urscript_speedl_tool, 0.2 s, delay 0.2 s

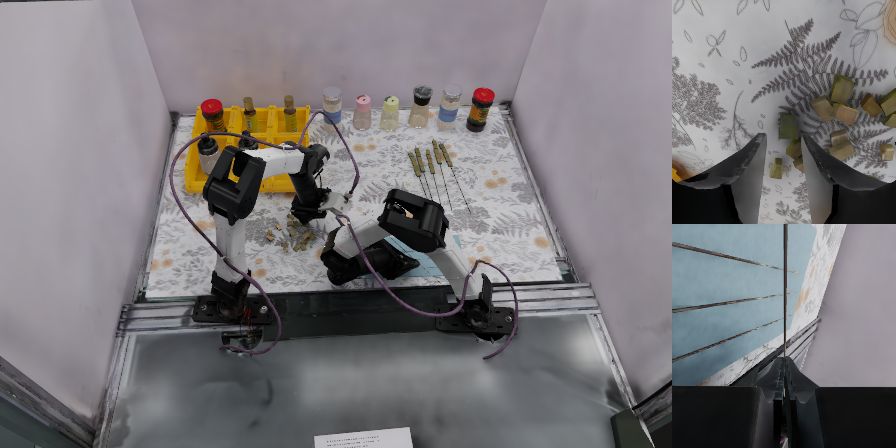R 201 1108 722, 75 43 51, 35 -90 26, 1. L -79 1122 877, 25 97 -7, -34 2 -94, 27. Camera 1155, 0 79 61, 100 0 0

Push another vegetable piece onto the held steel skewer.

speedl(in_tool([0.000, 0.000, 0.000, 0.00, 0.00, 0.00]), a=5) # right
rq_move(255) # right
speedl(in_tool([-0.009, 0.019, 0.017, -0.03, 0.01, -0.04]), a=5) # left
rq_move(175) # left
